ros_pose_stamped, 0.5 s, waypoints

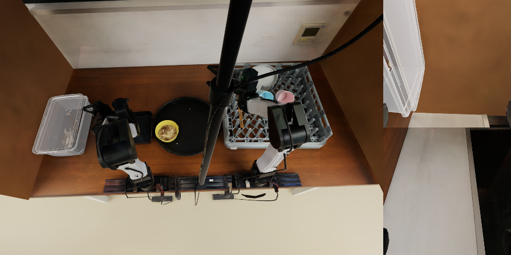R 419 -48 265, 54 84 -1, 2 0 100, 93. L 274 480 202, 18 98 -6, 1 6 100, 93. Camera -191 42 916, 47 0 -88, -3 -100 -2
right_pose: {position: {x: 0.4190, y: -0.0485, z: 0.2649}, orientation: {x: 0.208, y: 0.681, z: 0.675, w: 0.194}}
right_gripper: {position: 0.0931}
left_pose: {position: {x: 0.2737, y: 0.4804, z: 0.2024}, orientation: {x: 0.063, y: 0.725, z: 0.683, w: 0.062}}
left_gripper: {position: 0.0935}

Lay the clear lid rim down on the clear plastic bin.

right_pose: {position: {x: 0.4189, y: -0.0487, z: 0.2654}, orientation: {x: 0.209, y: 0.679, z: 0.676, w: 0.197}}
right_gripper: {position: 0.0938}
left_pose: {position: {x: 0.2796, y: 0.4790, z: 0.1981}, orientation: {x: 0.084, y: 0.723, z: 0.682, w: 0.068}}
left_gripper: {position: 0.0941}
